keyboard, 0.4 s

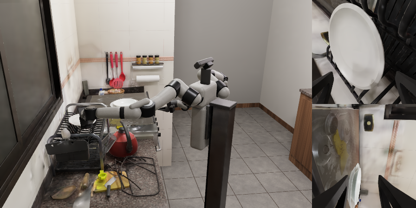R 16 700 1871, -99 14 -5, -14 -99 -3, 40. L -423 659 1519, -34 64 69, 27 77 -58, 83. Base. Camera 870, 0 34 94, 100 0 0

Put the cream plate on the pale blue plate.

R> x1 L> a6 f5 w9
